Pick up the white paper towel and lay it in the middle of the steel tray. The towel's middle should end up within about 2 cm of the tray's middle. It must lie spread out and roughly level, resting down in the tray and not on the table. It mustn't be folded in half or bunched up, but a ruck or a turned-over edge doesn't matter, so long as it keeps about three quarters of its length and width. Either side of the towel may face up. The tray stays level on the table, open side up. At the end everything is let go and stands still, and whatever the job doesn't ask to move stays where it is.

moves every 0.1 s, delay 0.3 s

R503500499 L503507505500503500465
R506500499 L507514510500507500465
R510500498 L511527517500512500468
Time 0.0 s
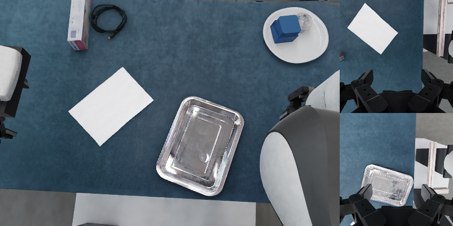C573 R551625273498600496492496400085e543539157 L429622288499600501490501401085e418538169

R514500497 L516540521498517500483
R513500496 L514539518497514500500
R515500496 L514544517496515500500
R516500495 L513546518497516500500
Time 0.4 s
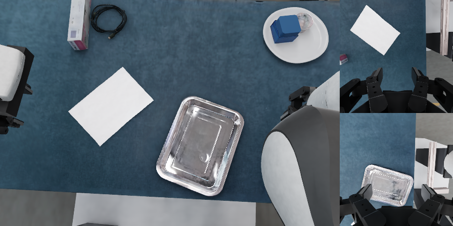C573 R551625273498600496492496400085e543539157 L431623291499600504484504401051e418538171

R515500494 L511543516498516500500
R516500494 L510547515497517500500
R517500493 L509549514497518500500
R516500493 L508546512498516500500
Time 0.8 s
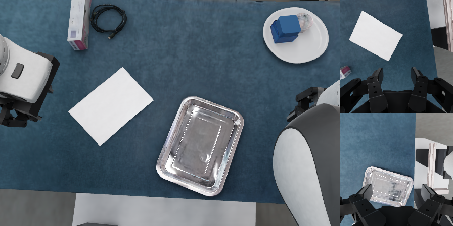C573 R554625272497600497491496400085e543539157 L435634296499600503469503405050e418534181

R517500492 L507549511498517500500
R517500492 L507552510498518501500
R516500492 L506548508498517501500
R515500492 L504548507498516501500
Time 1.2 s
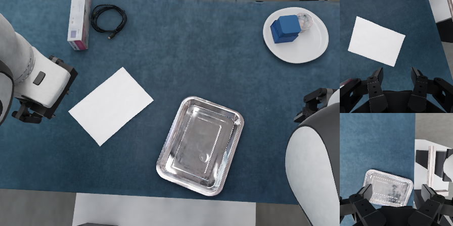C573 R557625272497600497491496400085e542539157 L438645300500600502455502411050e419531192

R513499492 L503545506498515501500
R512499492 L501541505498514501500
R511499492 L501536503498512501500
R509499492 L501528502498509501500
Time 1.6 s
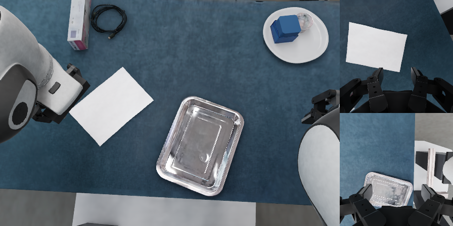C573 R561626271497600497491496400085e542539157 L440657302501600502442502419050e420531203

R508499492 L500524501499507501500
R508499492 L500520501499506500500
R508499492 L500519501499506500500
R508499492 L500519500499505500500
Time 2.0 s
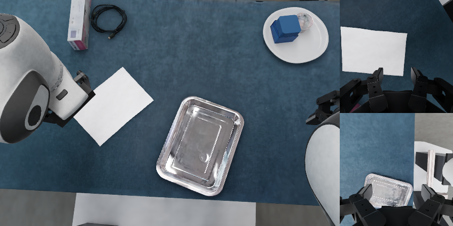C573 R563626271497600497491496400085e542539157 L440665303500600500434501425050e422531212

R508499492 L500519500499505500500
R508499492 L501520500499504500500
R507499492 L501520499499504500500
R506499492 L501517499499503500500
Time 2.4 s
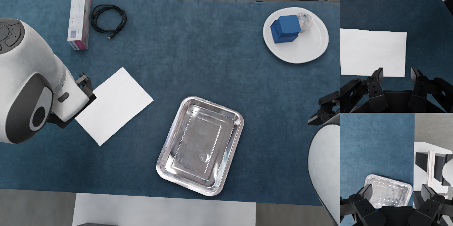C573 R563626271497600497491496400085e542539157 L440668304500600500431501428050e423531215

R506499492 L501514499
R505499492 L500511499
R504500493 L500509499
R502500494 L500508499
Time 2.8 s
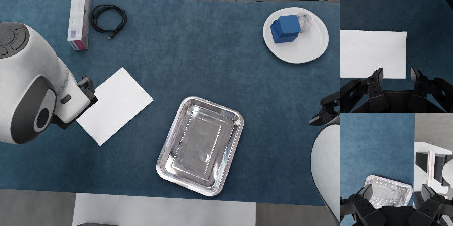C573 R564625271497600497491496400085e542539157 L440671304500600500429500430050e423532218

R501501496 L500508499
R500502497 L501507499
R499502499 L501504499
R499502500
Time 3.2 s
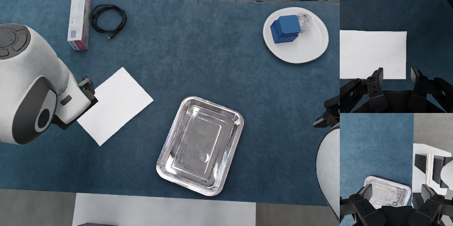C573 R565625269498600496492496400085e542539156 L440672304500600500428500430050e423532219

hold
L500498501
L500498501
L500498500
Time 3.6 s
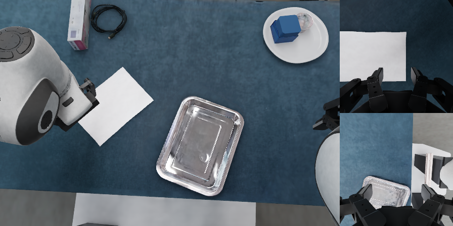C573 R565625268498600496492496400085e542540155 L440674304500600499428499431050e424532221

L500498500
L500498500
L500498500
L500498500
L500498500
L500498500
L500498500
L500498500
L500498500
L500498500
L500498500
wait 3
L498509495
L496520491
L495532490500501500500
L495541490
L495545493
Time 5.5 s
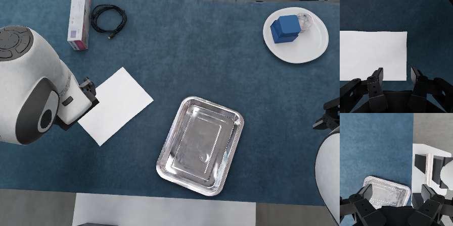C573 R565625269498600497492496400085e542540155 L440674304500600500428500431050e424532221

L496539496
L497536498
L498531500
L499527501
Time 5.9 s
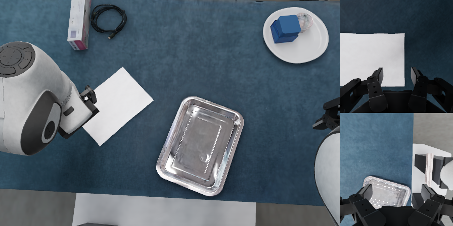C573 R565625269498600497492496400085e542540155 L439681301501600501427501431050e425533224

L499525501499501501500
L500521502
L500520502
L500520503
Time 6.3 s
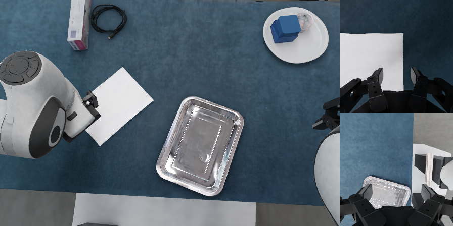C573 R565625269498600497492496400085e542540155 L439686301501600500427501431050e426535230

L501520503
L501521503
L501520503
L501518503
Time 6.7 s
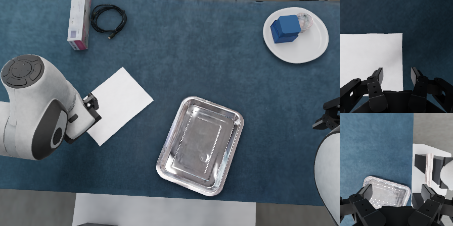C573 R565625269498600497492496400085e542540155 L438689300500600500427500432050e427536233

L502516504
L502514504
L502513504
L502512503
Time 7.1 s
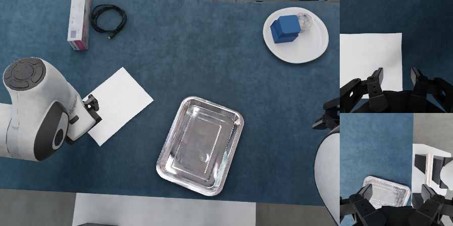C573 R565625269498600496492496400085e542540155 L438691300500600500427500432050e428537235

L502510502
L501506501
L500502501
hold
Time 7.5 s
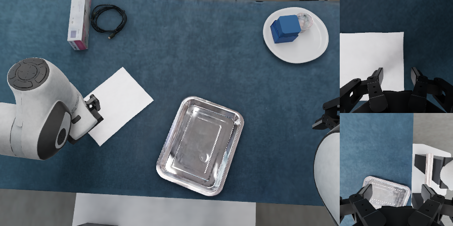C573 R565626269498600496492496400085e542540155 L439693301500600500427500432050e428538237

L499496500
L499496499
L500496498
L500496498
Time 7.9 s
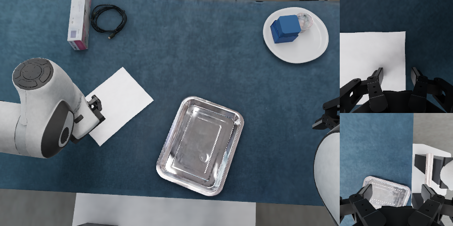C573 R565626269498600496492496400085e542540155 L439695301500600499427499432050e429539240

L500496498
L500496498
L500496498
L500496498
L500496498
L500497497
L500498497
L500499496
L500500496
L500500497
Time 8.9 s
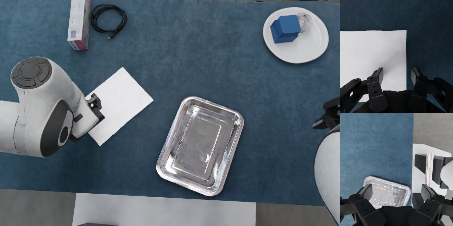C573 R565625269498600496492496400085e542540155 L439694302500600500427500432050e429539239

hold
hold
hold
hold
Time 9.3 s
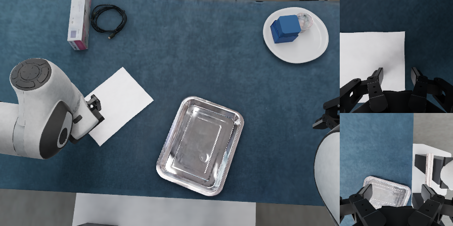C573 R565625269498600496492496400085e542540155 L439694301500600500427500432050e429538239

L500500500500500500460
L500500500500500500460
L500500500500500500460
L500500500500500500468
L500500500500500500483
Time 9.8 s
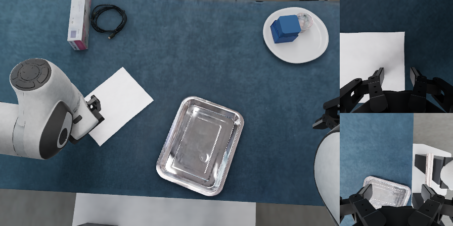C573 R565625269498600496492496400085e542540155 L439694301500600500427500432040e429538239

L500500500500500500491
L500500500500500500491
L500500500500500500491
hold
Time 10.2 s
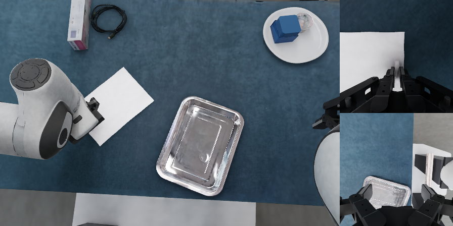C573 R565625269498600496492496400085e542540155 L439694301500600500427500432009e429538239

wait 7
L500489500
L501477500
L503459501
L504444501500498500491
L509431503501496501491
L513424504501493501491
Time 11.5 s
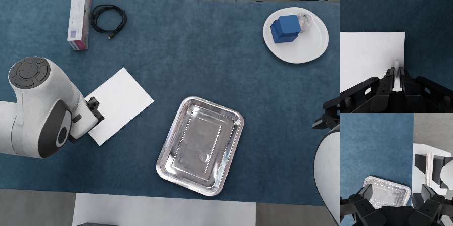C573 R565625269498600496492496400085e542540155 L439692301500600499427500432009e428537236

L521424506502492501491
L528426509502491502491
L536433513501491502491
L542439516501491503491
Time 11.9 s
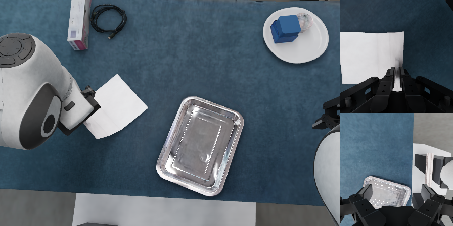C573 R565625269498600496492496400085e542540155 L442673301502600498429500429009e424532219

L549448520500491503491
L554455523500490502491
L553467523499491502491
L550476523499491502491
